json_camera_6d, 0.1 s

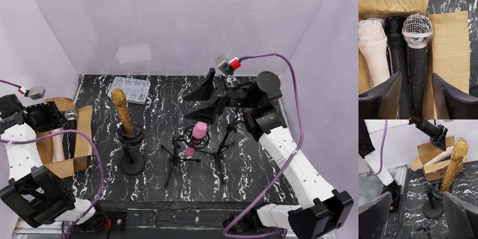R 26 -41 575, -100 -4 -8, -3 -72 69, 71. L -475 9 816, 2 -24 97, 97 -22 -7, 43. Camera 899, 1 -53 -85
{"right": {"position": [0.026, -0.041, 0.575], "rotation": [0.083, -0.694, -0.716, -0.025, -0.719, 0.694], "gripper": 0.071}, "left": {"position": [-0.475, 0.009, 0.816], "rotation": [-0.228, -0.946, -0.231, 0.974, -0.217, -0.072], "gripper": 0.043}}

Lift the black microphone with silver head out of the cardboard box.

{"right": {"position": [0.026, -0.041, 0.575], "rotation": [0.083, -0.694, -0.716, -0.025, -0.719, 0.694], "gripper": 0.072}, "left": {"position": [-0.473, 0.014, 0.831], "rotation": [-0.225, -0.969, -0.105, 0.973, -0.218, -0.077], "gripper": 0.042}}
